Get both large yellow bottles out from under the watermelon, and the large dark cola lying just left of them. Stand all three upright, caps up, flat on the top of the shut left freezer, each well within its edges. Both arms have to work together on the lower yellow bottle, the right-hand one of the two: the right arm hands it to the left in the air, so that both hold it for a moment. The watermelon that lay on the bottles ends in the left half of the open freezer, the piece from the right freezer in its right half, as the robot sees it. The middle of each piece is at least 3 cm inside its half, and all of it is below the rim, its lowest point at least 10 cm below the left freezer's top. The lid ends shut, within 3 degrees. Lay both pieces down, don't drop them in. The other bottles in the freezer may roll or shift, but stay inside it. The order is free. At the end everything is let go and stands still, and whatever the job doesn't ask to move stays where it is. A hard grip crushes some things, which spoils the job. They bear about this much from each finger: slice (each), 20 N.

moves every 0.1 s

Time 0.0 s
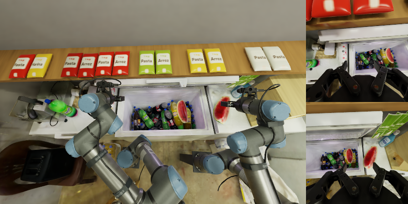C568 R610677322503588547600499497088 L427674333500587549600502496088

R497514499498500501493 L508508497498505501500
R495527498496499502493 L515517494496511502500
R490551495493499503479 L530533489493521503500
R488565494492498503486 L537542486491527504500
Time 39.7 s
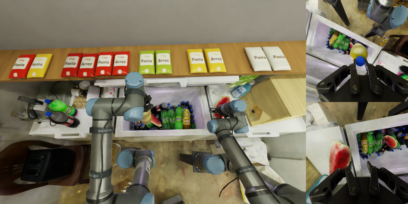C568 R615739326502598518401500513054 L467678316500600499414499449030

R487525509 L414479500501464500490
R477546516 L414481499501467500490
R472556520 L413482499501468500490
R469566525 L413486499501472500490
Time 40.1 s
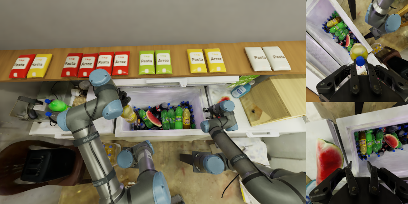C568 R609752331502598518401500513054 L439673316500600499439499421030

R471566526499499500500 L413487499501473501490
R475566528 L413491499501476501490
R477564528 L412491498501478501490
R482561529500499500500 L411494498501481500490
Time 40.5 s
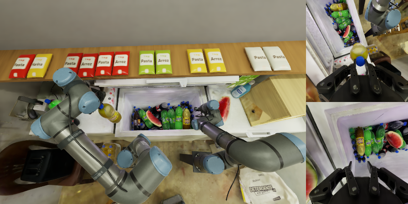C568 R599776341502599517401500512054 L407670316500600499468499405030

R484558530500498500500 L411495498501483500490
R489556531499497500500 L411497498501484500490
R490556532 L411497498500485501490
R493555533499498500500 L413500502500486501490
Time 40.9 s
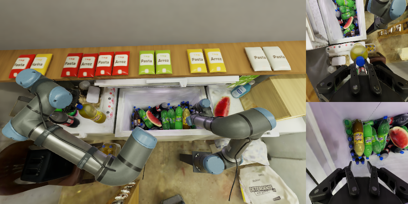C568 R594800354501599516400500509054 L370669315501600499491500400030

R494555533500498500500 L416502506500487501490
R496555534500497500500 L426507515501489501490
R496556534 L434510522501491501490
R496555534499498500500 L442515531501493501490
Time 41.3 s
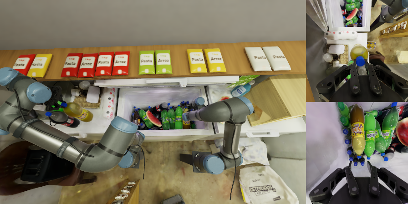C568 R592820367501599516400500507054 L343673321501600500504500400030

R495554533499498500500 L445516535500494501490
R496545527 L456521532500496501490
R497536521500498500500 L464523527500497501490
R499518510 L480529516
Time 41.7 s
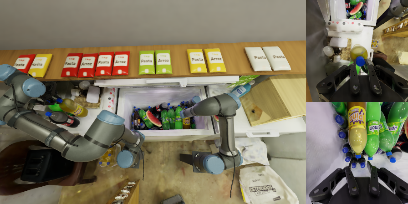C568 R591835376500599516400500504054 L328682331500600499509499400030

R500508504 L489531509
L498531503
L499526502
L500517501
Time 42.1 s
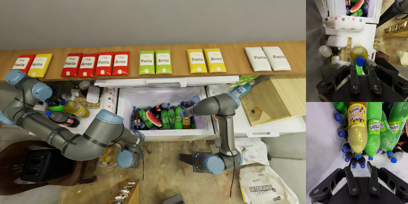C568 R591836377500599516400500504054 L326694332501600499510499400030

L500511501
L500506501
L500507501
L500502501
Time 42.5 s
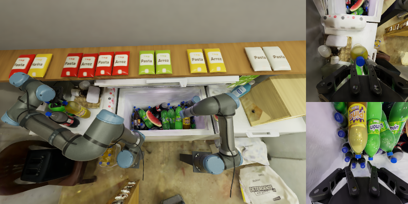C568 R591836377500599516400500504054 L326697333499600500510500400030

L501502500
L502502500
L502502500
L502502500
L502502500
L502502500
L501502500
R500515503 L501502500500500499514
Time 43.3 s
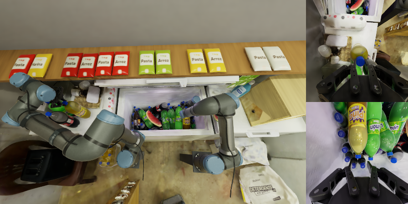C568 R591836377500599516400500504054 L326697332499600500510500400030

R501530506500499500500 L501502500500500499514
R501542508 L501502500500500499524
R501542508500498500500 L500501501500500500520
R501537506500499500492 L500501501500500500510
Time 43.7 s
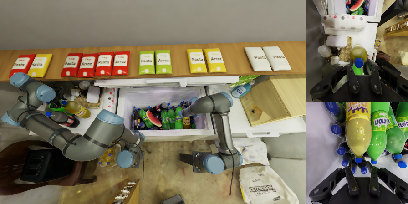C568 R591851380500599516400500502054 L326697332500600500510500400052

R501532505500499500492 L500500501
R501518502500500500460 L501500500
R500508501500500500460
R500501500500500500460
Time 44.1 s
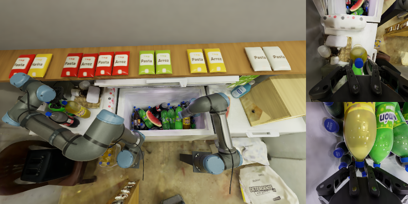C568 R592857381500599516400500502031 L326698332500600500510500400054

R500502500499500500470
R500501500499500500470
R499501500500500500470
hold
